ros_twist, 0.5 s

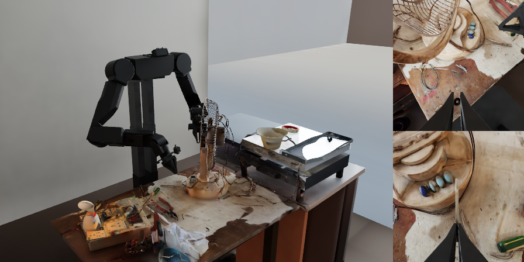R 411 -157 87, 57 17 -81, 22 -97 -5, 3. L 335 66 171, 54 -41 -73, -61 -79 0, 8. Camera 1717 -1164 904, -70 62 -34, 66 75 0

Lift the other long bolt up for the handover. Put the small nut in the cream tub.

right_twist: {linear: {x: -0.061, y: 0.054, z: 0.046}, angular: {x: 0.18, y: -0.31, z: 0.92}}
right_gripper: {position: 0.000}
left_twist: {linear: {x: 0.170, y: 0.171, z: 0.130}, angular: {x: -0.07, y: -0.09, z: 0.37}}
left_gripper: {position: 0.000}
